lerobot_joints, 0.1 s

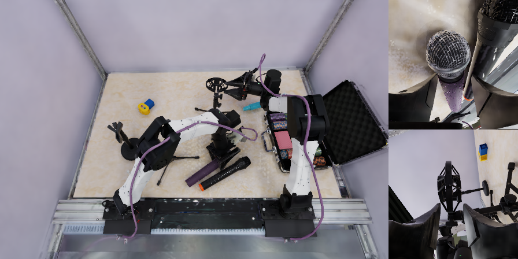R joints 4 128 77 44 -66 98, 487 -103 171, 34 94 -4, -25 5 -97, 38. L joints -53 130 101 -60 21 4, 192 -55 29, -29 -23 -93, -79 -49 37, 63. Camera -109 18 862, 49 3 -87, 0 -100 -4
{"right_j1.pos": 3.9, "right_j2.pos": 127.6, "right_j3.pos": 77.3, "right_j4.pos": 43.9, "right_j5.pos": -66.1, "right_j6.pos": 97.7, "right_grip.pos": 42, "left_j1.pos": -53.3, "left_j2.pos": 130.2, "left_j3.pos": 100.7, "left_j4.pos": -59.6, "left_j5.pos": 21.2, "left_j6.pos": 3.7, "left_grip.pos": 70}

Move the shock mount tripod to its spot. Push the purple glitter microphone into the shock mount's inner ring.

{"right_j1.pos": 4.1, "right_j2.pos": 127.8, "right_j3.pos": 78.0, "right_j4.pos": 44.4, "right_j5.pos": -65.5, "right_j6.pos": 98.1, "right_grip.pos": 38, "left_j1.pos": -53.3, "left_j2.pos": 130.2, "left_j3.pos": 99.0, "left_j4.pos": -57.9, "left_j5.pos": 21.2, "left_j6.pos": 2.3, "left_grip.pos": 67}
